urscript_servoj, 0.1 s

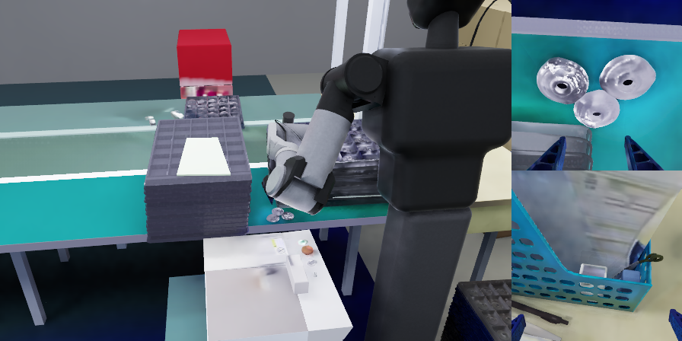R joints 1 -49 -14 -126 -50 61 -86, 444 -334 235, 79 19 -58, 26 -97 4, 103. L joints 19 28 6 -133 27 88 -104, 227 331 46, 20 2 -98, -8 100 1, 45. Camera -939 559 813, 87 -11 -48, -13 -99 0
servoj([0.0122, -0.8574, -0.2369, -2.2006, -0.8750, 1.0599, -1.5034]) # right
rq_move(0) # right
servoj([0.3290, 0.4932, 0.0998, -2.3132, 0.4796, 1.5394, -1.8122]) # left
rq_move(144) # left

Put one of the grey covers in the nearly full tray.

servoj([0.3073, 0.4908, 0.0936, -2.2850, 0.4737, 1.5422, -1.8167]) # left
rq_move(141) # left
